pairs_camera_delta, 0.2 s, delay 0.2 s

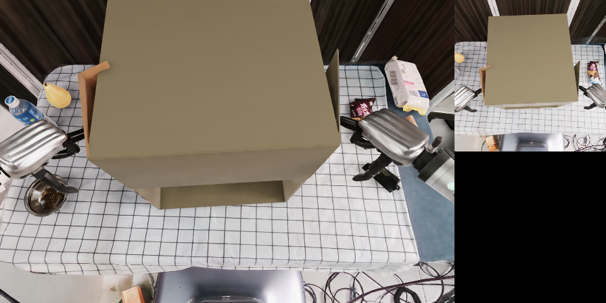R 228 0 566, -61 38 70, -50 -87 4, 105, tips -18 63 141, -24 158 141, -27 81 82, -41 81 70, -57 80 61. L -276 21 561, 52 31 79, 45 -89 5, 102, tips -17 61 142, -10 153 146, 9 80 89, 27 80 84, 43 78 76. Camera 882, -2 -40 -92

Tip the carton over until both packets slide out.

R: position x=-9 y=+29 z=-13 rotation rx=-1.5 ry=-2.0 rz=-2.4 grip=+1 index index_x=+0 index_y=+0 index_z=+0 | L: position x=+6 y=+29 z=-11 rotation rx=-1.5 ry=+1.7 rz=+2.0 grip=+1 index index_x=+0 index_y=+1 index_z=+0
